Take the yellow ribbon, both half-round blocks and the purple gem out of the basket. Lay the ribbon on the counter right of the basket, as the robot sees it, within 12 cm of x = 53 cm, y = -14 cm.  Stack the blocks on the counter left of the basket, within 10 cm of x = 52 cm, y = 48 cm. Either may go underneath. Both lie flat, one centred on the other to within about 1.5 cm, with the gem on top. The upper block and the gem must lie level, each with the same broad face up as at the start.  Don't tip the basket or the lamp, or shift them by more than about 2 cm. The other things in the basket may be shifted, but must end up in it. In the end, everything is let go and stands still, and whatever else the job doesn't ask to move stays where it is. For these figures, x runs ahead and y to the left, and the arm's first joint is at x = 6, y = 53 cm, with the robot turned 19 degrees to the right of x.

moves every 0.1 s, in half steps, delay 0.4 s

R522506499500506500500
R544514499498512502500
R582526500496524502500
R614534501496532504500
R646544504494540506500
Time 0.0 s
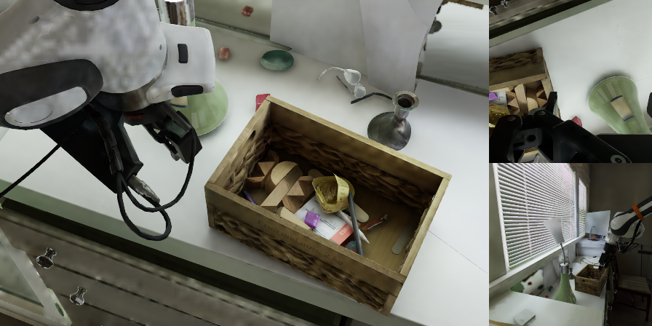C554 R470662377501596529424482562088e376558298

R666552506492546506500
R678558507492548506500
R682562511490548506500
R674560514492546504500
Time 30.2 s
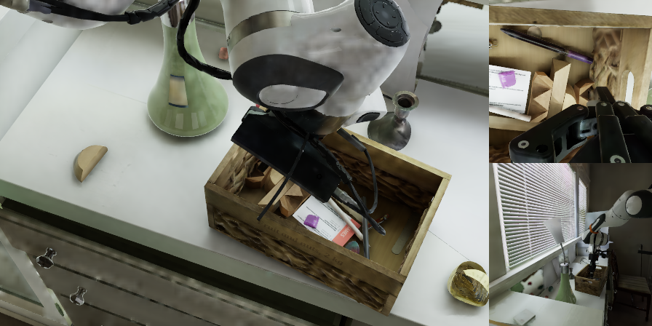C554 R505690386469594515417466545001e425570344

R510512506
R506504502
hold
R500494500
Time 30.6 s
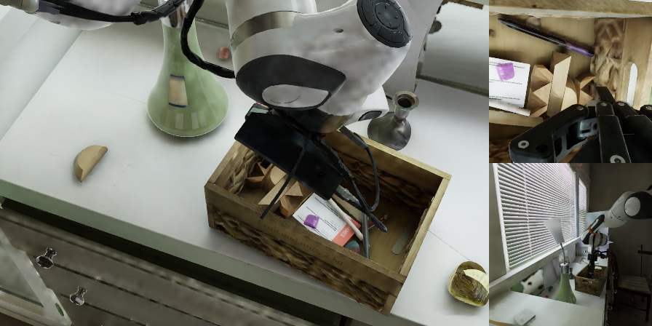C554 R507692388469594516418465545001e427572345

R498494500
R496496500
R494496498
R494496498
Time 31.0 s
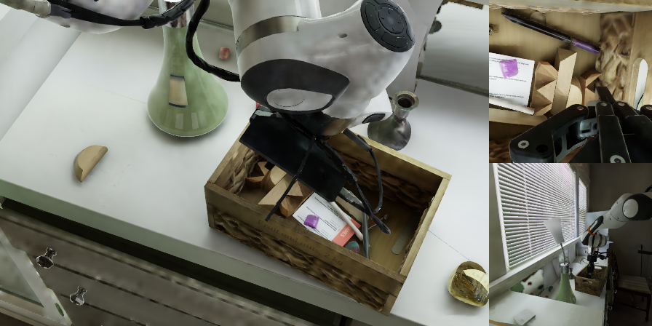C554 R508693389470594516417466545001e428573346

R494496498
R494496498
R494496498
R482524496
R468552493498504500500
R462564493
R464576491
R472580493
R484574494
R492568496
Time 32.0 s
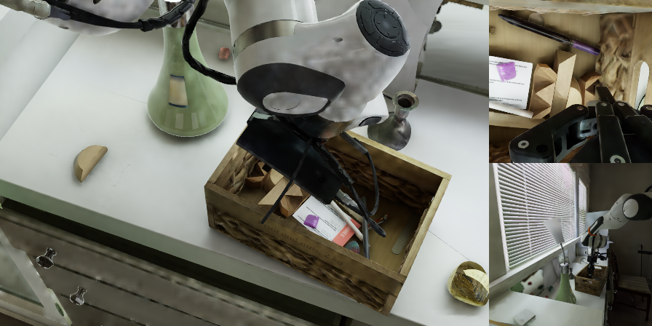C554 R505698388470594516418465546001e428573346

R500556498
R506546498
R512536496
R518528494498500496500
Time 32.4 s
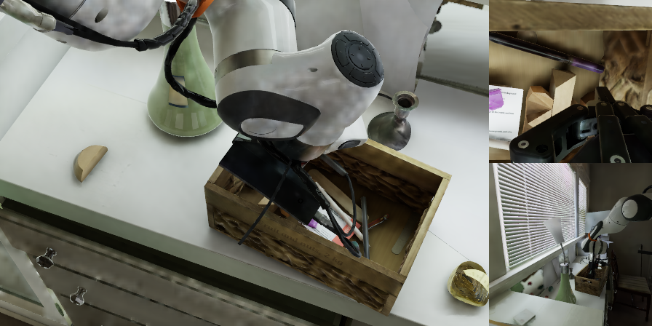C554 R501707387470594516418465547001e429574347

R526520491498500494514
R530516489498500492509
R532512487496500492516
R532512485496498492507
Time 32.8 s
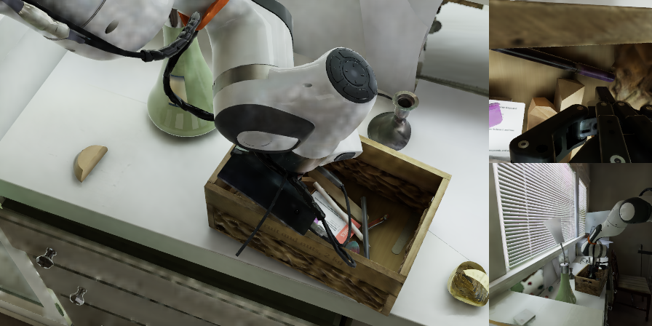C554 R501711387470594516418466547001e430576348

R528512485496498494507
R526512485496498496500
R524512489
R522512495
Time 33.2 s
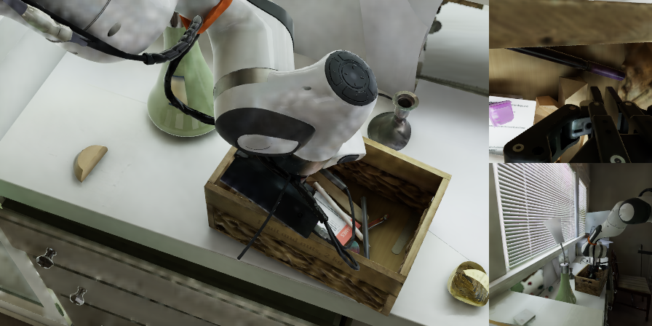C554 R504712386473595516418469547019e431576348

R522510499
R520510503494498498500
R518510508
R516510510494498500500
